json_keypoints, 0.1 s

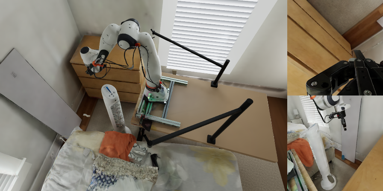R 567 -12 916, 13 -16 -98, 60 80 -6, 0. Camera -160 864 2065, 15 -55 -82, -96 -27 0
{"arm": {"points": [552.1, 8.0, 1033.4, 561.4, -19.7, 916.5, 573.3, -3.7, 915.4]}}

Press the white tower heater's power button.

{"arm": {"points": [502.7, 72.1, 1095.3, 509.2, 54.3, 976.4, 515.6, 73.3, 975.6]}}
